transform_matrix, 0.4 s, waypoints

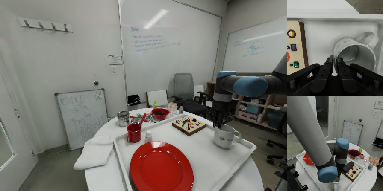R 443 -156 101, 0 0 -100, -100 1 0, 6. Camera 225 436 416, 85 -46 -25, -48 -88 -3
matrix: -0.005 -1.000 -0.003 0.443 -1.000 0.005 0.005 -0.156 -0.005 0.003 -1.000 0.101; gripper: 0.006

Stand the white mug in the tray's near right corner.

matrix: -0.004 -1.000 -0.003 0.443 -1.000 0.004 0.004 -0.156 -0.004 0.003 -1.000 0.097; gripper: 0.000
